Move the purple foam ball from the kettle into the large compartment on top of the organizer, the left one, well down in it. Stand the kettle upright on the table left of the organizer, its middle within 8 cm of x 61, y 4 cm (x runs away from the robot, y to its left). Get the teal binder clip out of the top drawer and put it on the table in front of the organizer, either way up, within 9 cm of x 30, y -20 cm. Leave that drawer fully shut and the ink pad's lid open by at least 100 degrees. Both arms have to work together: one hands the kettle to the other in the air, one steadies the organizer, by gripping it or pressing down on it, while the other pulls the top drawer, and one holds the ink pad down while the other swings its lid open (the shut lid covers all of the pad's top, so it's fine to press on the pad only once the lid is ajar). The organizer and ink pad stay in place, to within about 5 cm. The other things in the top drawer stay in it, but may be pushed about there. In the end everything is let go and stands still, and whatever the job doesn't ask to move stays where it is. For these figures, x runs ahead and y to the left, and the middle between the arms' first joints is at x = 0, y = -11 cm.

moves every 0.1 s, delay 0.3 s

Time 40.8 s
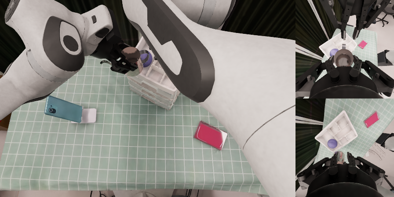C568 R504630339483598497543505410031e541551224 L484637340560578517530498405065e424550220

R492523473519472476500 L440526531501504503490
R493524476518474478500 L448537527501504503490
R495528480516478481500 L461553522501504503490
R495531484514481484500 L470565518501504502490
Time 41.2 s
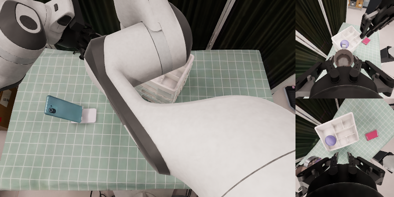C568 R497638331506599514567506426031e538550214 L462637349560577519532498405065e422551225

R497537489511485487500 L479575515501504501490
R498541493509489490500 L483581515502503501490
R500546498506493494500 L485585514502502501490
R500551503504495497500 L486586513503501501490
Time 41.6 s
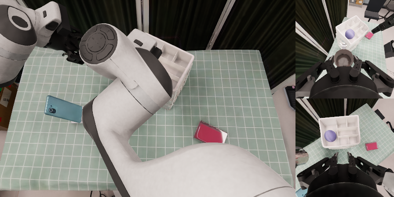C568 R495647325519593531582502443031e537550208 L450651354560579517530498405065e421554235

R500555508502497499500 L488586512503501502490
R499558510 L491585511503502502490
R498557510 L494576510503502502490
R496555510 L495567510503502501490
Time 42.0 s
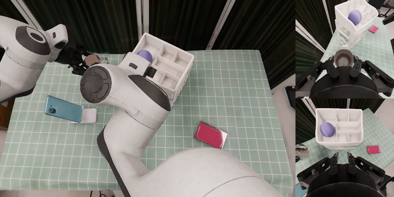C568 R495658322523590537586499448031e536550209 L447672355560578516529497404065e422559246

R495543509 L496551510503501501490
R494532509 L495538510503501501490
R493518510 L495527510504501502490
R493508511 L495520509504501502490
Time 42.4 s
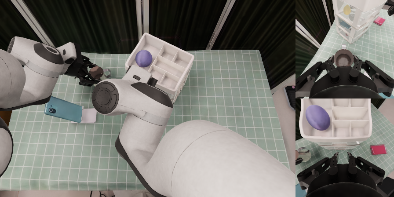C568 R497674323524589538586499449031e536551221 L446695355560579515529496404065e423568259

R493502512 L495514507504501502490
R494500511502498500500 L495510506503501502490
R494501510 L495507505503501502519
R495501510 L495506505503501502519
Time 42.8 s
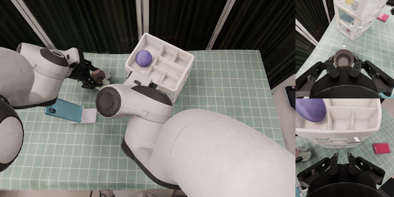C568 R497682323524590537586499448031e535553228 L446704357560579515529496404065e423573264

R495502508 L495506504503501502519
R496502506 L495507503503501502512
R498502503 L495508502
L497507501
